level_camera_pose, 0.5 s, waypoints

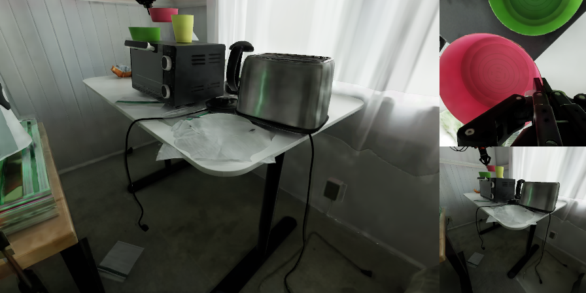R -286 -60 1041, 19 98 -1, -97 19 13, 2. Camera 251, 0 48 88, 100 -1 0
R428485510519598499403519513002

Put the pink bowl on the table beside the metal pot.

R393489523519598498402519510000
